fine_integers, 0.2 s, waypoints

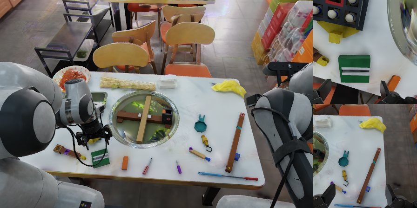R 350 -335 400, 48 0 -88, 2 -100 1, 89. L 306 304 84, -26 -12 -96, 36 -93 2, 89. Camera -120 -2 952, 63 5 -78, 8 -100 0
35018,-33495,39964,30374,287,7714,8914,30590,30378,8360,29918,5569,-4248,8894

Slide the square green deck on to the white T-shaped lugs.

35019,-33498,39970,30373,286,7716,8917,29028,30609,7564,30154,5811,-4029,8940
